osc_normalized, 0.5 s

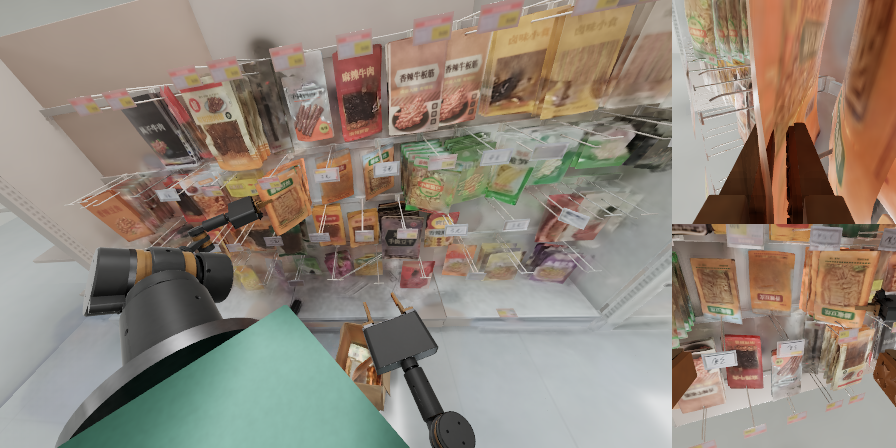R 378 270 800, 45 89 5, -89 46 -1, 72. L 380 811 917, 95 -30 5, 30 95 -5, 4. Base. Head 49 43. Camera 126 39 1356, 45 64 -62, 73 -66 -16

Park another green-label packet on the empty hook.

[0.000, 0.000, 0.000, 0.000, 0.000, 0.000, -0.99, 0.038, 0.014, -0.019, 0.074, -0.093, 0.161, 0.43, 0.000, 0.000, 0.000, 0.000, 0.000]
